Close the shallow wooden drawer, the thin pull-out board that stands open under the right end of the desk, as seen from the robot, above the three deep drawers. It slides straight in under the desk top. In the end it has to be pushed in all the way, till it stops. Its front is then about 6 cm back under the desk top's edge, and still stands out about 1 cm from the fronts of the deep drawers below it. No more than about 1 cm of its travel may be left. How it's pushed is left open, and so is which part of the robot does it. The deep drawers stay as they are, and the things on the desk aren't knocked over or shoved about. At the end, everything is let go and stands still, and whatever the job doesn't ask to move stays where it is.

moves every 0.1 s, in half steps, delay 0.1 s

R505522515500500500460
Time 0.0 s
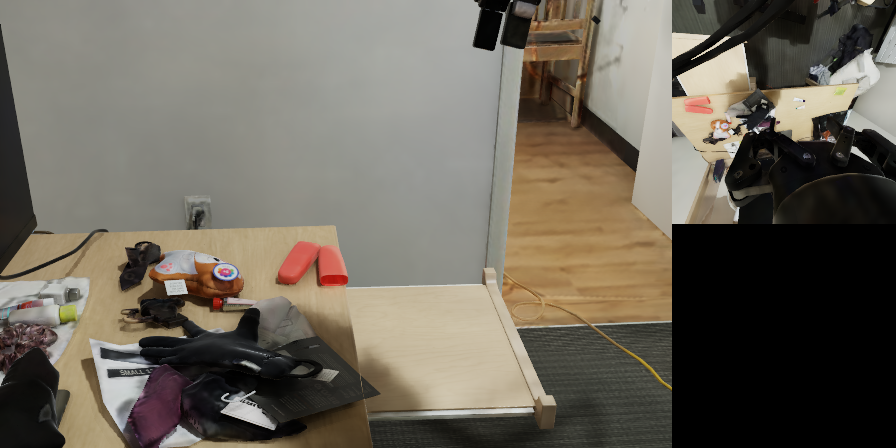C525 R536549442480594474509476403087e661466419

R512542528500500500460
R524580555503500499460
R533608579504500500460
R545634599507500499460
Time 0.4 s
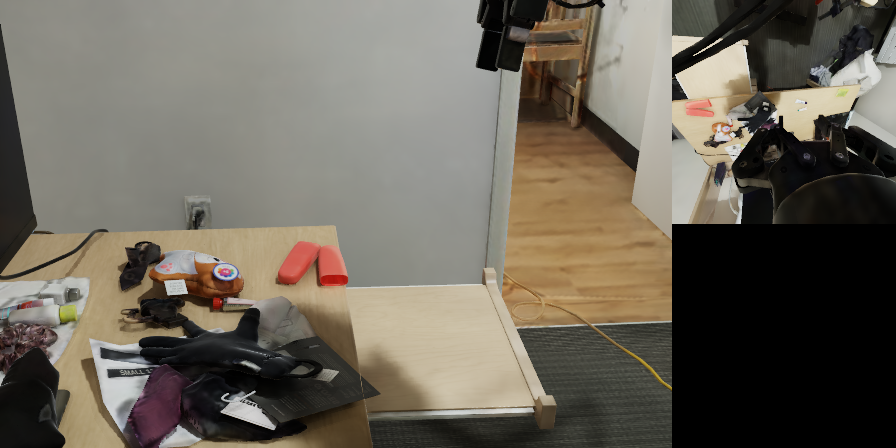C525 R537554445480595474508476403058e660466419

R555646610508498498460
R559652614510498499460
R561650615510498499467
R564650615511498497477
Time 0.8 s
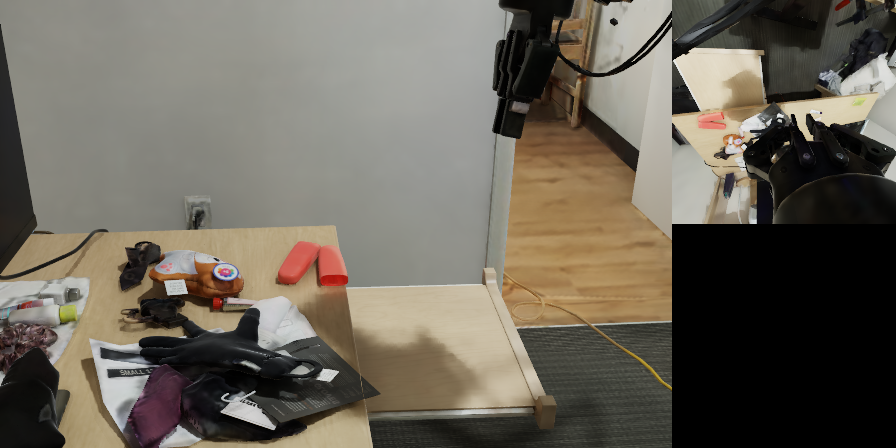C525 R545575461482596478507479403018e653466421

R562648614510498499487
R562648614510498499500
R561648615511498497500
R564650617512500495500
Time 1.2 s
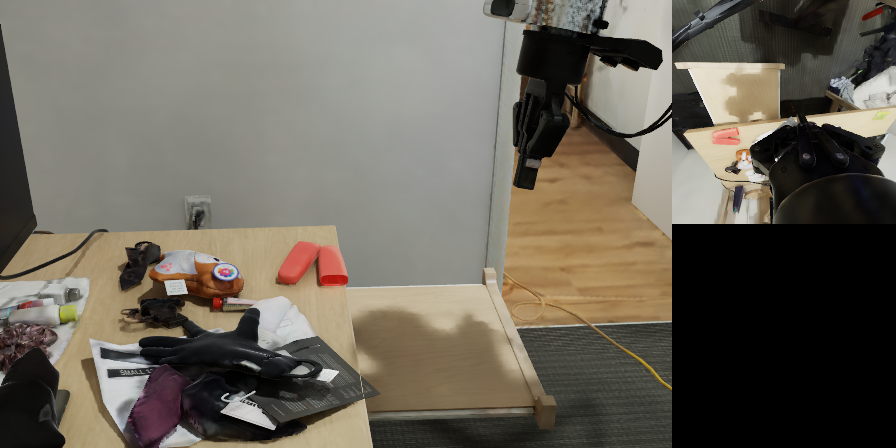C525 R555596477483597481507482402000e640467425

R566652618513500494500
R564656622514498492500
R560658624516498493500
R557662622516496493500
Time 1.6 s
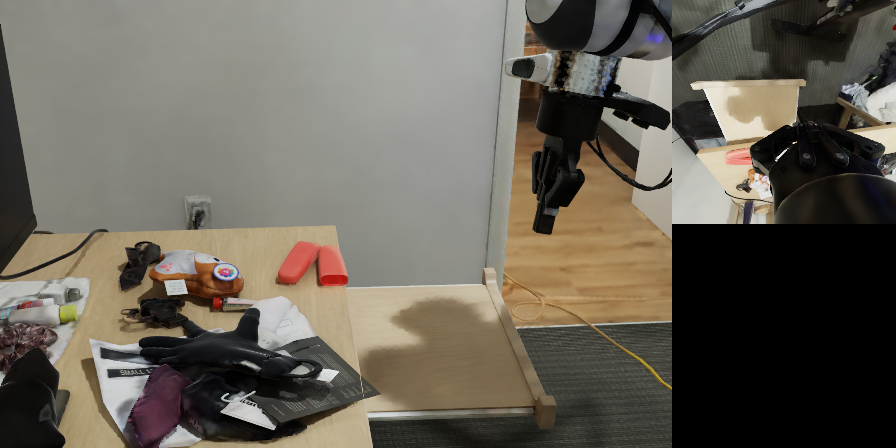C525 R566617491484598486506487401000e620472429

R554668619514496492500
R549674611514498492500
R545676606513498494500
R535670592514498496500
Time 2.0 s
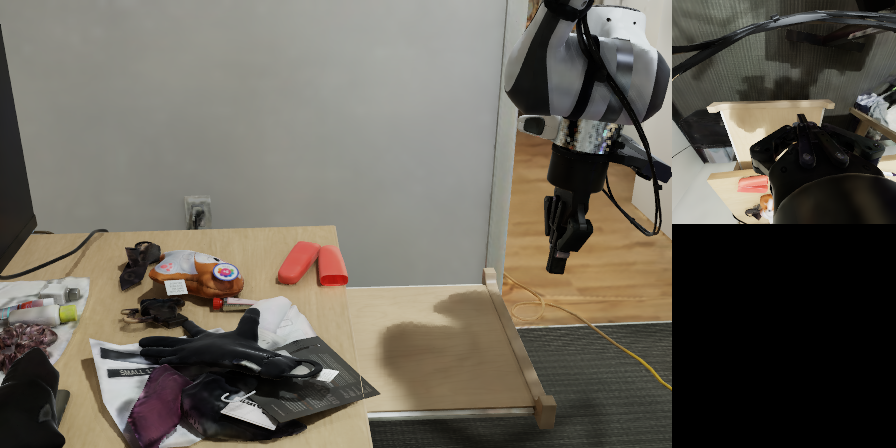C525 R575640506489599492506493400000e602486440

R528662580514498496500
R515632562511498497500
R505604547510498499500
R495562534508500502500
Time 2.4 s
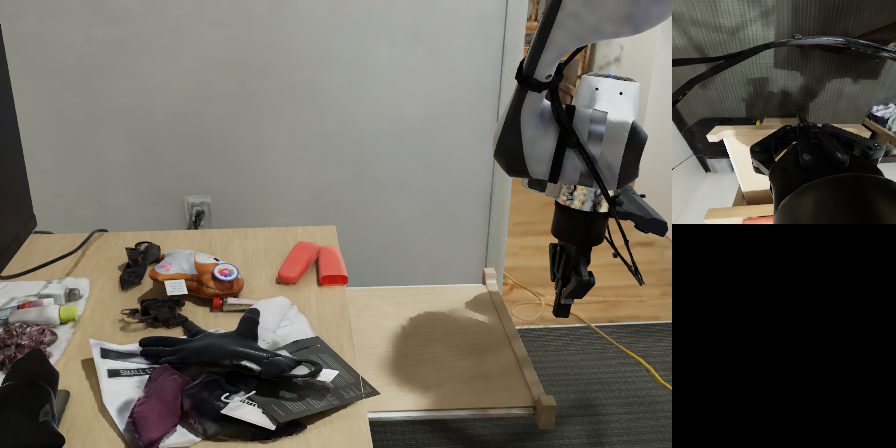C525 R582663515492600496506497400000e592503453

R490530526505500503500
R490508522504500505500
R490498517504500505500
R494496515
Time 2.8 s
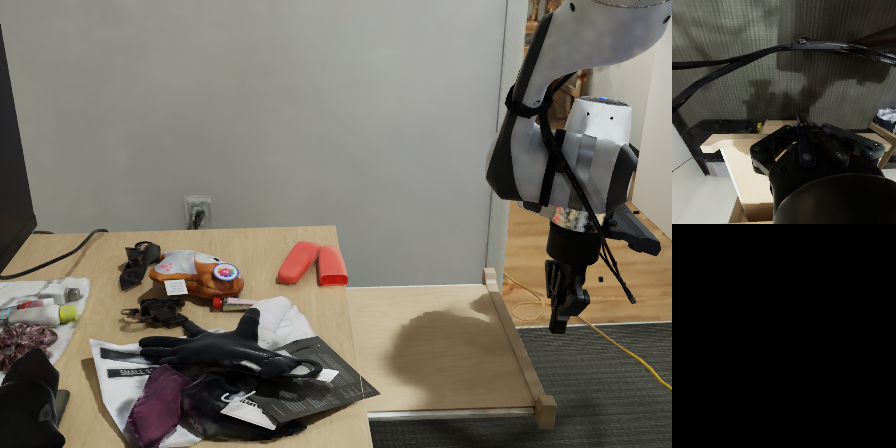C525 R581669517493600498506498400000e590510456

R496496511
R498498508
R500498504
hold
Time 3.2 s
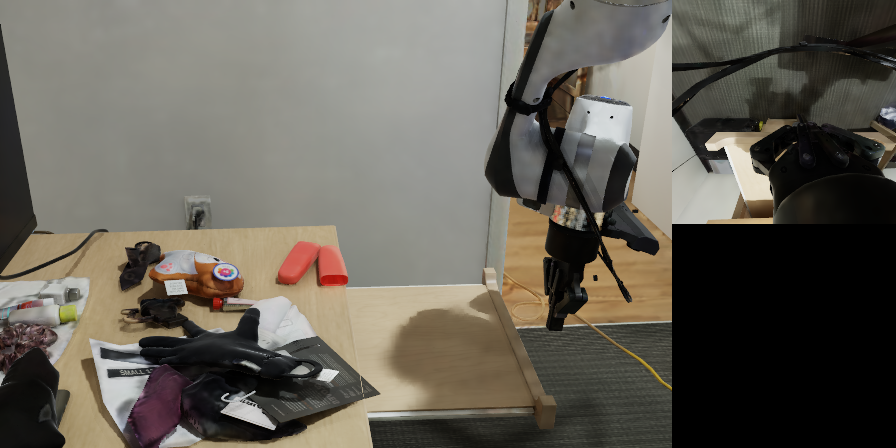C525 R581669519492600499506499400000e591510457

hold
R499498497
R499496497
R499496497
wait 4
R494514490
R489532482
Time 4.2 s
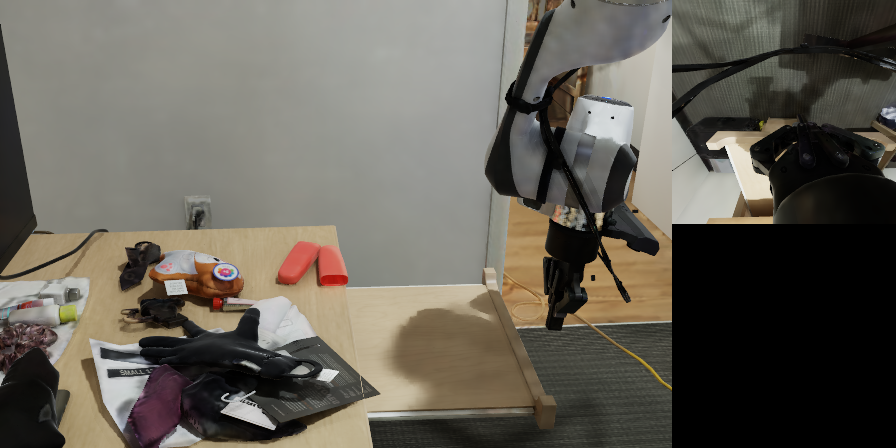C525 R581669519491600499506500400000e591510457

R471544481
R459556488
R446548497500500509500
R438538504499504518500
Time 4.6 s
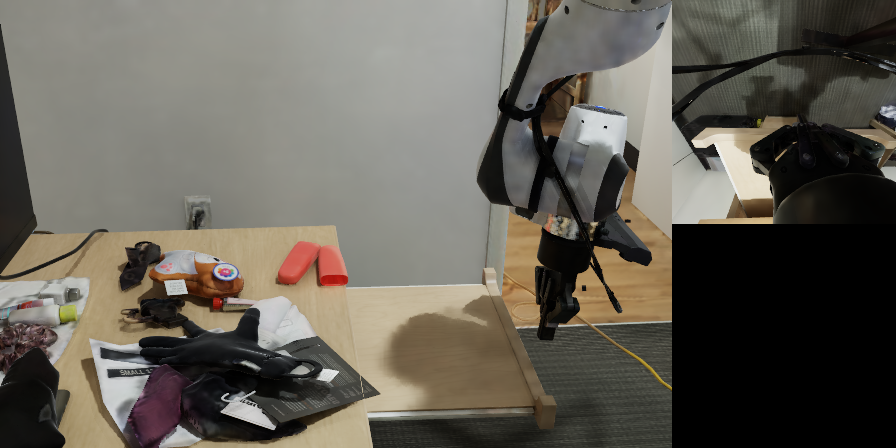C525 R576672515489599499507499400000e590511457

R427530507498504531500
R421522510498504540500
R400518510497502549500
R382516509496502555500
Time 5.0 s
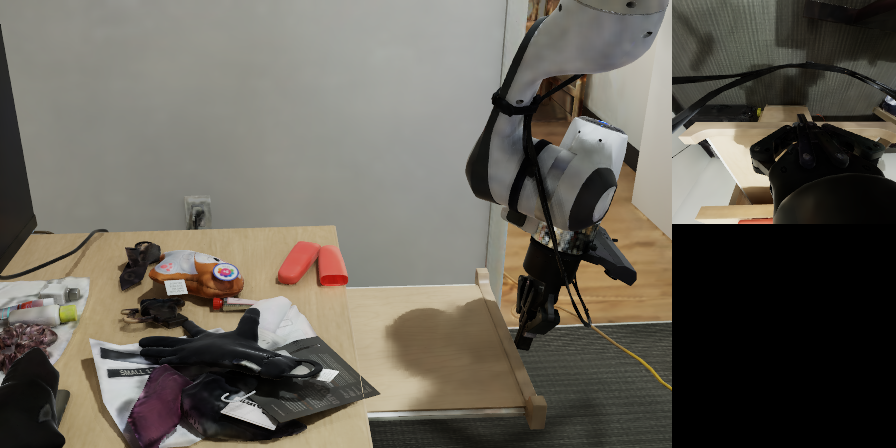C525 R567674514476597499505500400000e593514462

R365516506493502561500
R357516504494502563500
R356516503494500563500
R356516503494500563500
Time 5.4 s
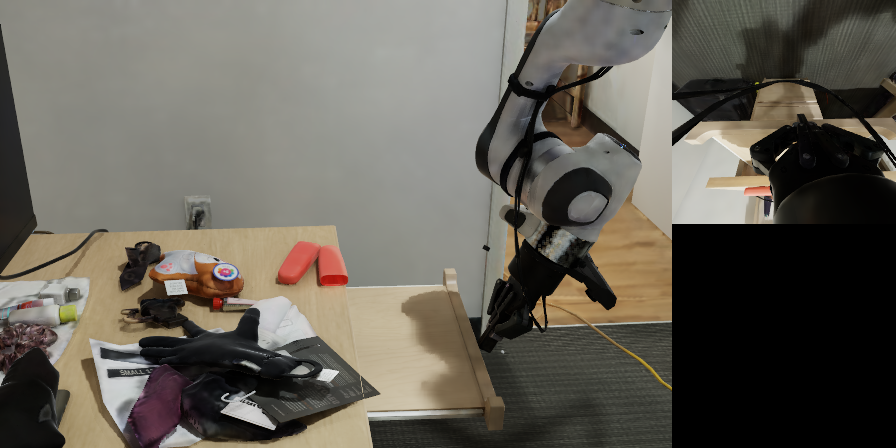C525 R552674514450587497503499400000e599517470

R357518501494500563500
R358518499494502563500e491588525
R359518498494502563500e484600521
R360520496492502562500
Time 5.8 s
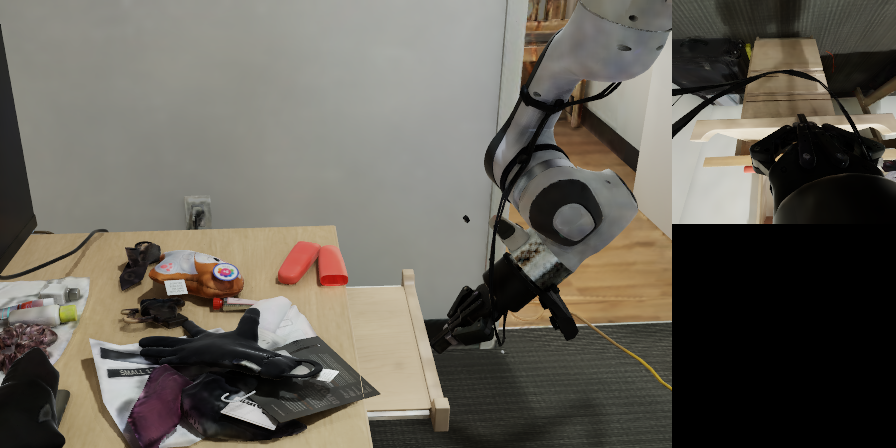C525 R533674513427568496503497400000e601524475

R362522495493500561500
R363522493493500561500
R363522493492500562500e478648499
R362522492491500564500e476664486
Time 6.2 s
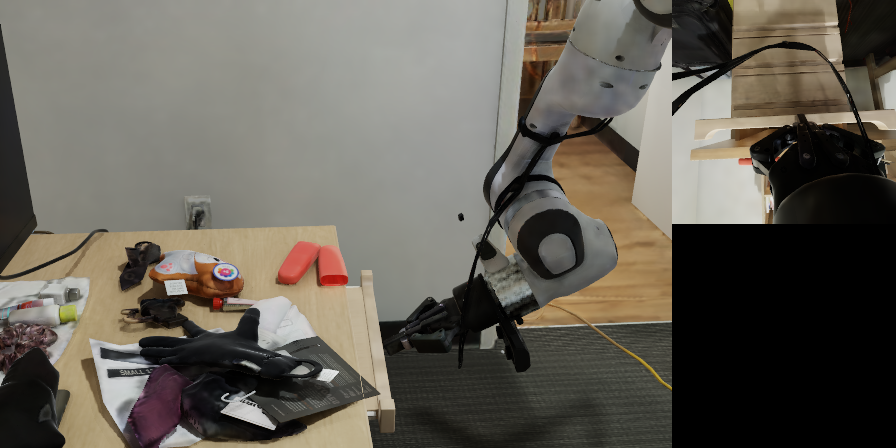C525 R516674513411544495503495400000e600536477

R364522492494500552500
R368522489496496535500
R386522486498494520500
R402518481497494510500e454576448
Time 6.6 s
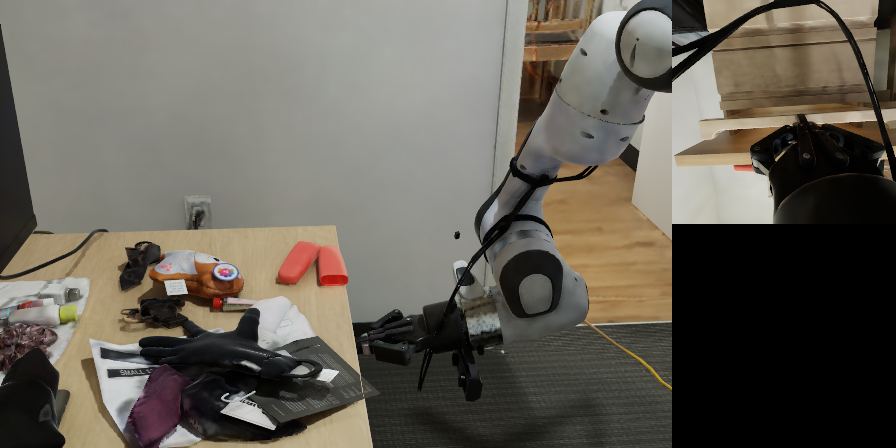C525 R500674513403522497502495400000e598551476

R428520482495496504500e456558452
R449526480493494501500
R473530478494492499500
R492534482492494498500
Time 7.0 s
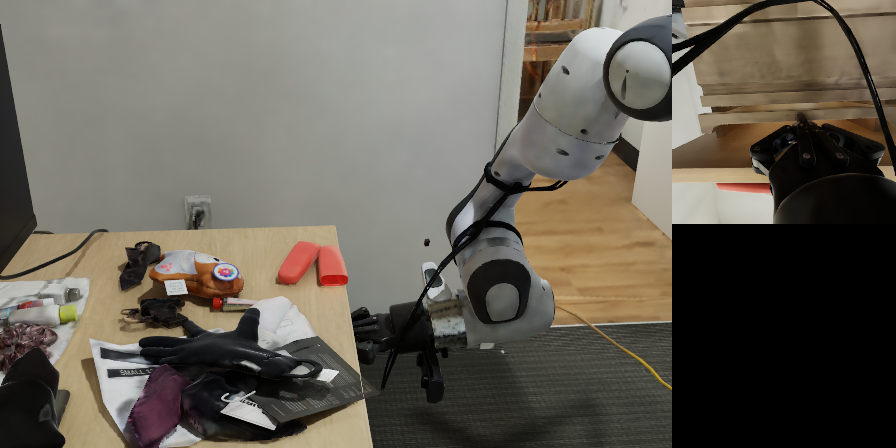C525 R488672513402518497502496400000e593556471

R506538485493496496500
R500500500500500500500
R500500500
hold
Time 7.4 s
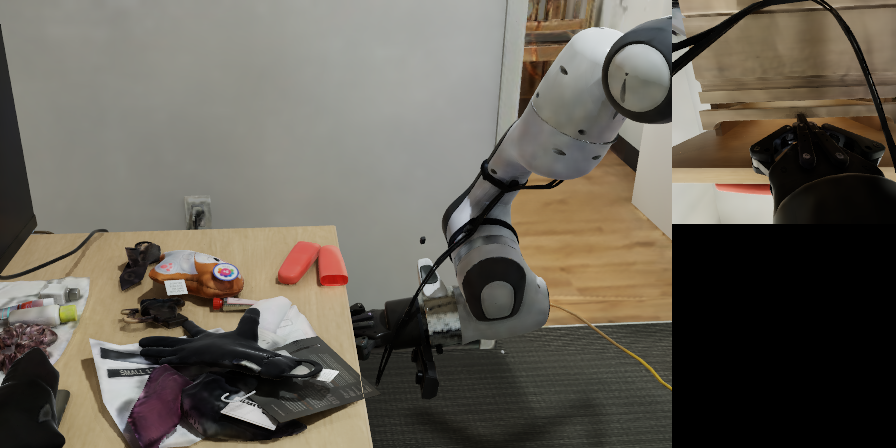C525 R487670515402517498502497400000e593557471

R501506494
R503512486
R504518481
R505520480
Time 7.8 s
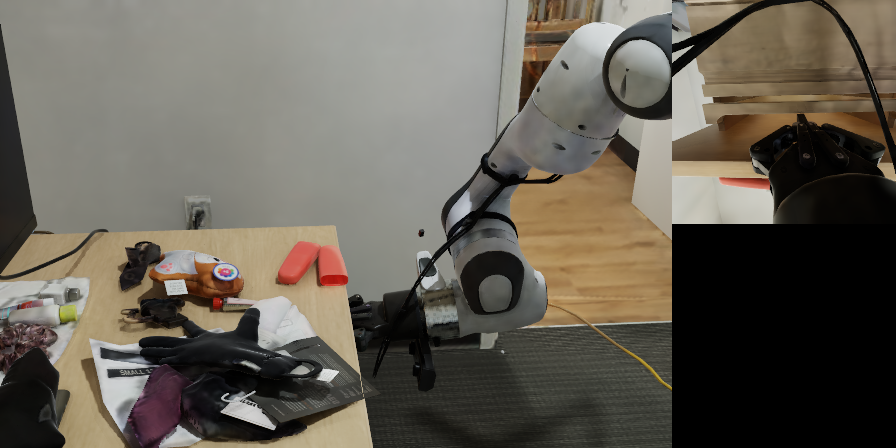C525 R486668517401516499501498400000e593556471

R506522481
R506522481
R506520481
R504516484
R502510488
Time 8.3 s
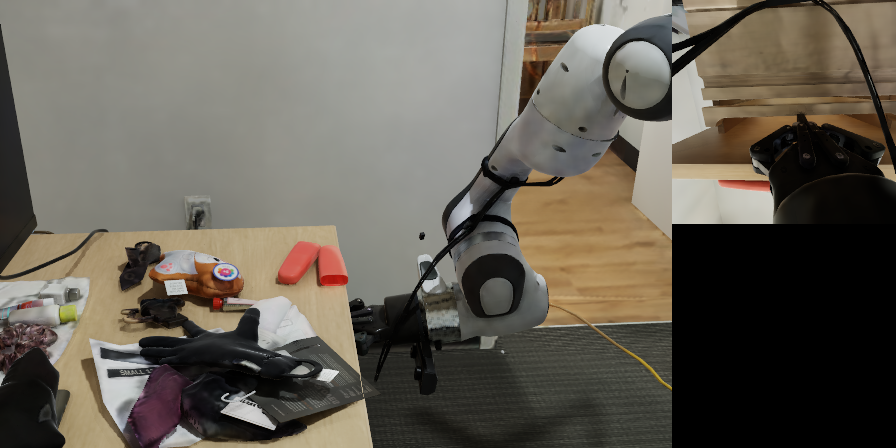C525 R487669515401517498501497400000e593556471

R499506493
R499500497
hold
R499496502
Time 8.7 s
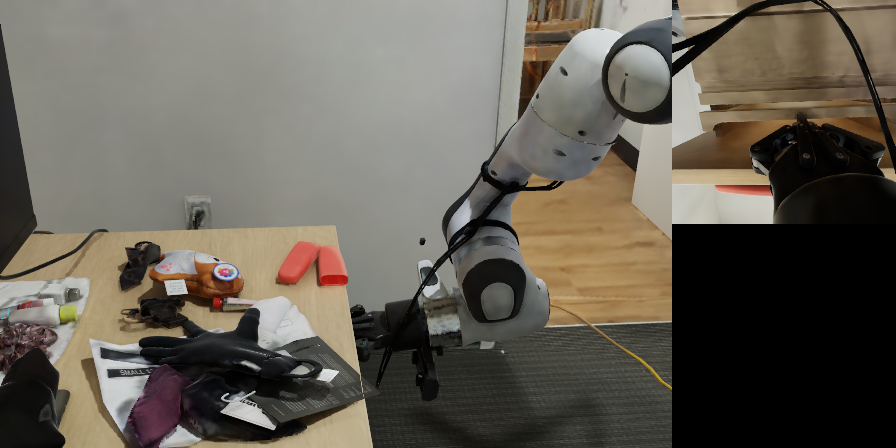C525 R487671514402517498502496400000e593557471

R523500504500500500540
R548506504500500500540
R575510506500500500540
R596508506501498503540e507478511
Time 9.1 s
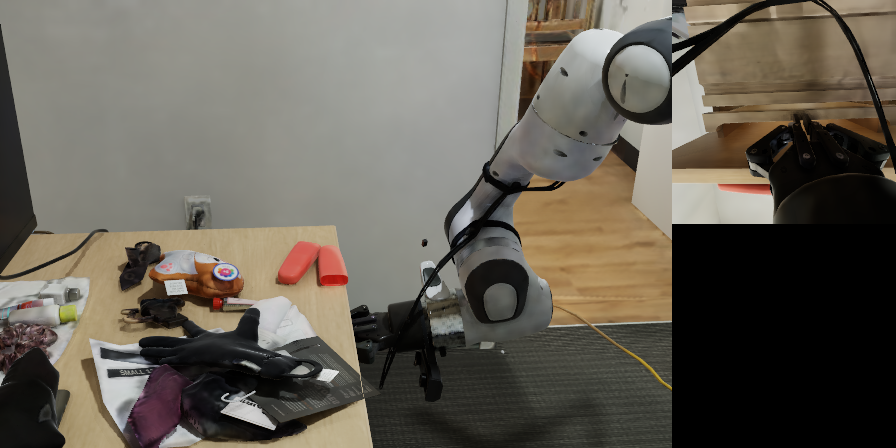C525 R489673514402519498502496400018e593557471

R600502506501500505540e503476506
R591496506502500504540
R571488504501502503540
R553482500501504503536
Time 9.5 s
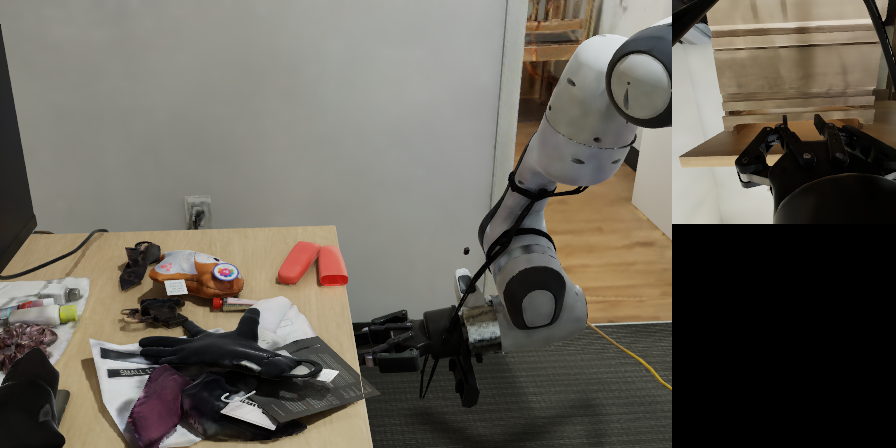C525 R503677515402519496503496400056e595557473

R539478499502504504527e480472486
R534478501502504504517e476476482
R527480501502504504508
R522482498
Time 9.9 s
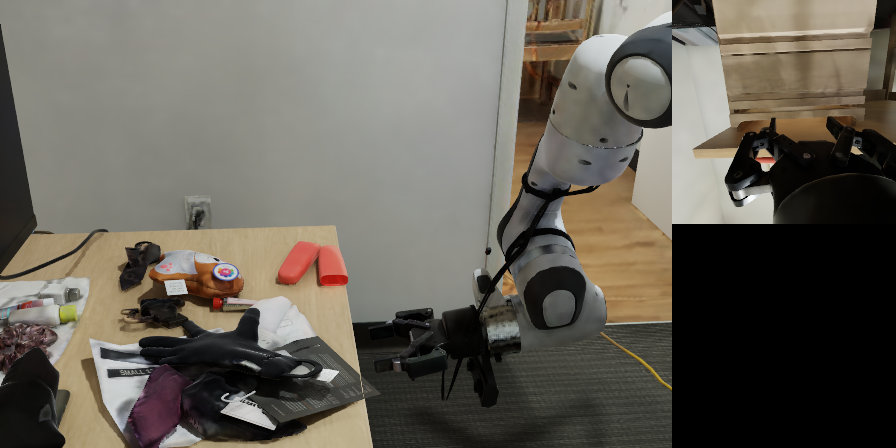C525 R510677516402518496504496400088e594555472

R518480501e475486479
R520480505500506504500e474486476
R523482504
R518484501
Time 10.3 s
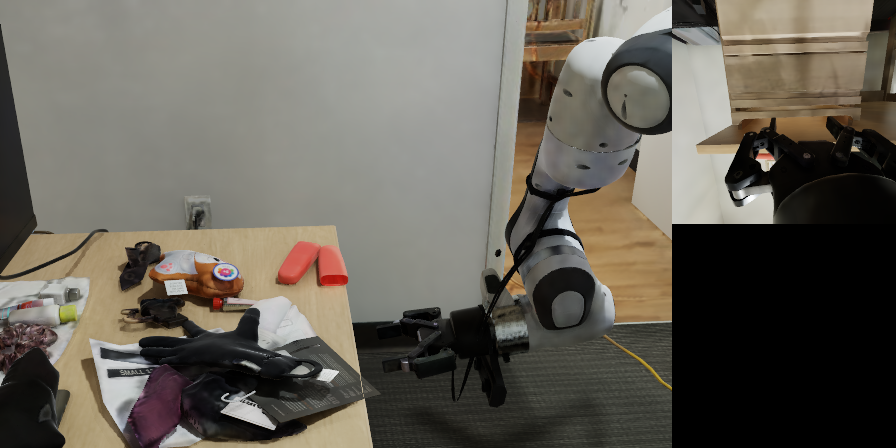C525 R512676516402518496504497400087e592555470

R513484501
R509482505498504503500e484492484
R506482506498504503500e486492485
R502482504
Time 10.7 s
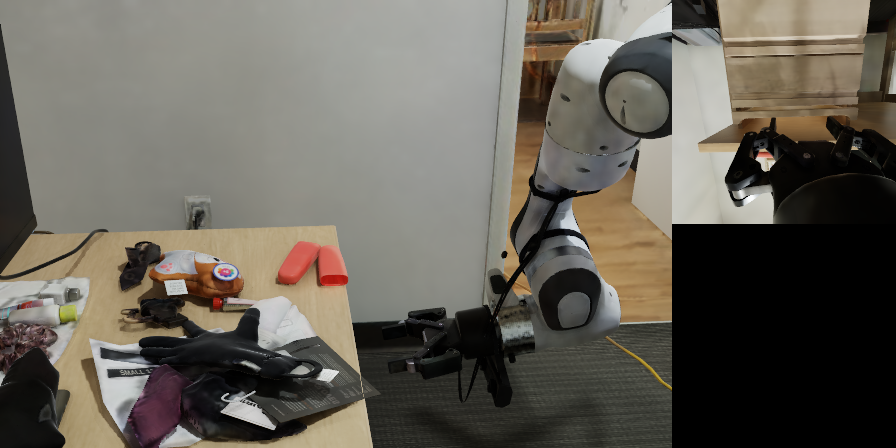C525 R514676516402519496504498400087e590555469

R500484500498504503500
R502488501
R503490502
R502492504
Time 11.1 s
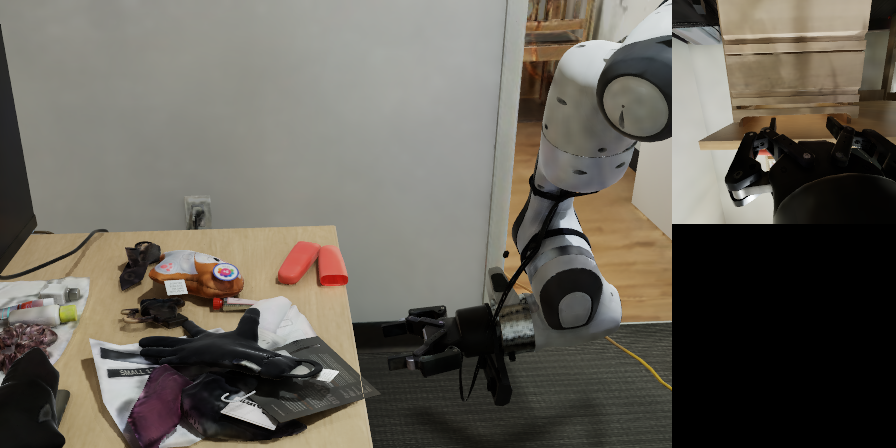C525 R514675515402518497503497400087e589554467

R501494503
hold
hold
hold
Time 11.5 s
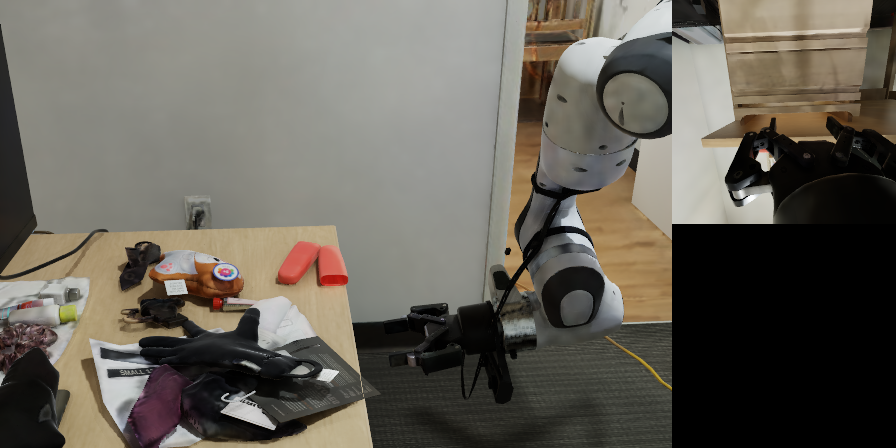C525 R515674516402517497502497400087e589554467

hold
hold
hold
hold
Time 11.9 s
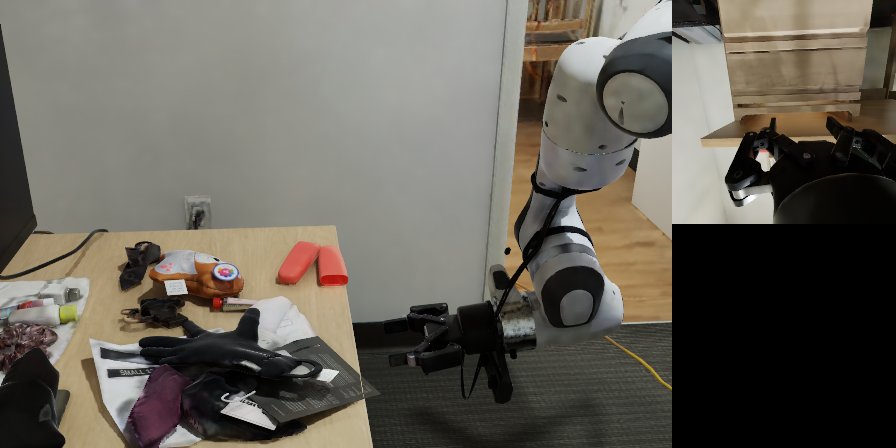C525 R514674516402517497502497400087e589553467

hold
hold
hold
hold
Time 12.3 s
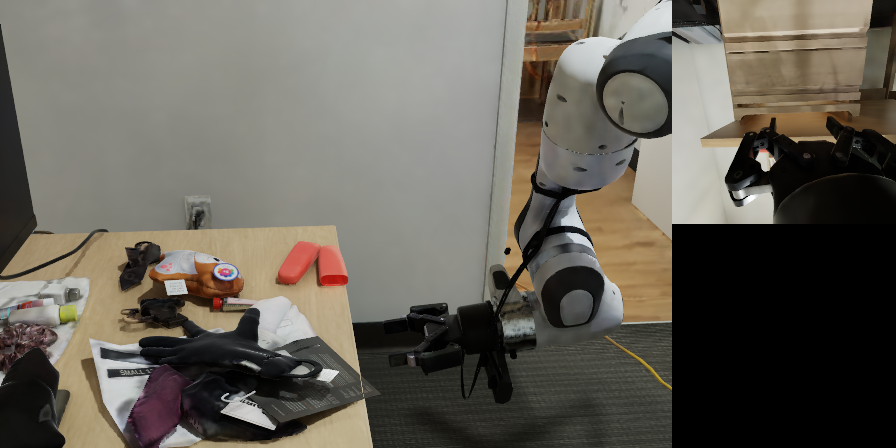C525 R514674516402517497502497400087e589553467

hold
hold
hold
hold
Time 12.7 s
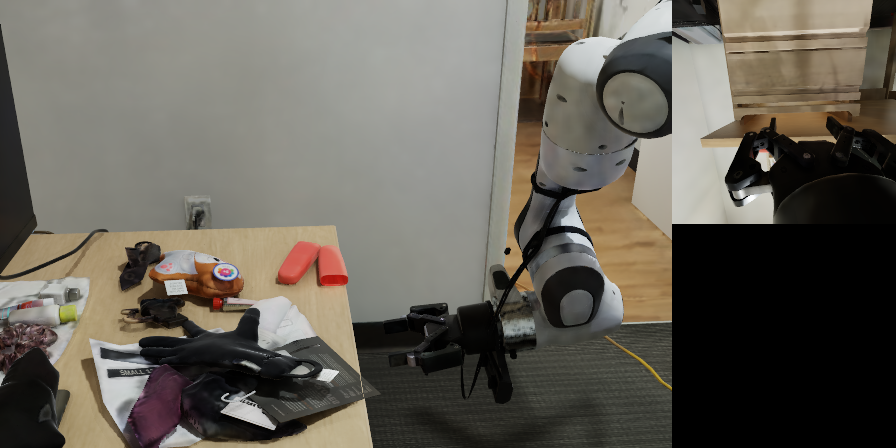C525 R514674516402517497502497400087e589553467

done
